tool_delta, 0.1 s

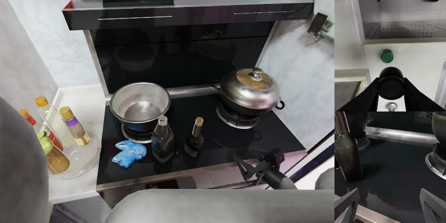R 291 539 309, -53 16 83, 84 0 54, 77. L -393 473 101, 2 100 -1, 15 -1 -99, 30. Base. Camera 637, 1 72 70, 100 -2 0

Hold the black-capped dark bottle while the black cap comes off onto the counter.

R500500500500500500501 L452505527500500502470 B500500500
